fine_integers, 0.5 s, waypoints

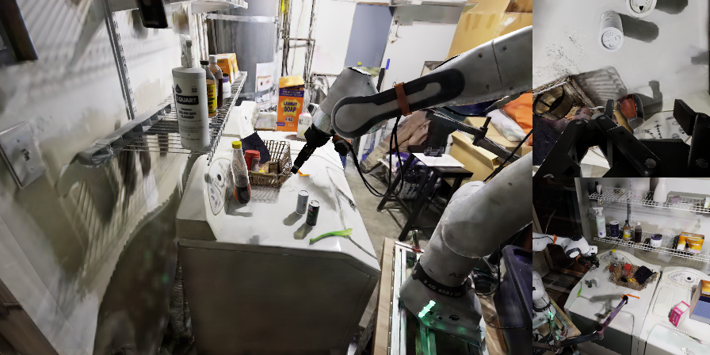R 474 -78 207, 37 2 -93, 0 100 3, 68. Camera 265 658 630, 34 -78 -53, -90 -43 6
47445,-7830,20708,65,27637,348,6754

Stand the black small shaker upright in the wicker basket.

41287,-7568,16691,727,28294,-64,6759
